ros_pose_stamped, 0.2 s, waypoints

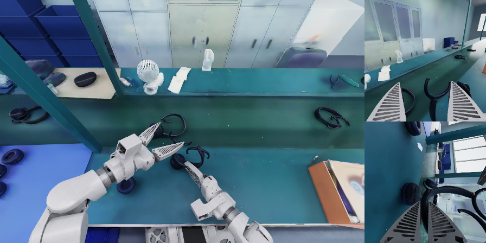R 294 -32 88, 88 36 -31, 31 6 95, 15. L 373 26 257, 55 -78 -30, -82 -57 -2, 114. Base. Camera 80 44 744, 57 -13 -81, -22 -98 0
right_pose: {position: {x: 0.2942, y: -0.0321, z: 0.0882}, orientation: {x: 0.471, y: 0.657, z: 0.499, w: 0.313}}
right_gripper: {position: 0.0154}
left_pose: {position: {x: 0.3725, y: 0.0264, z: 0.2569}, orientation: {x: 0.712, y: -0.379, z: 0.528, w: 0.267}}
left_gripper: {position: 0.1143}
base: {forward: 0.0000, left: 0.0000, turn_left: 0.000}

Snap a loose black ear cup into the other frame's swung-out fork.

right_pose: {position: {x: 0.2942, y: -0.0323, z: 0.0881}, orientation: {x: 0.471, y: 0.657, z: 0.499, w: 0.313}}
right_gripper: {position: 0.0000}
left_pose: {position: {x: 0.3674, y: 0.0369, z: 0.2630}, orientation: {x: 0.711, y: -0.378, z: 0.529, w: 0.268}}
left_gripper: {position: 0.1163}
base: {forward: -0.0001, left: 0.0000, turn_left: 0.000}
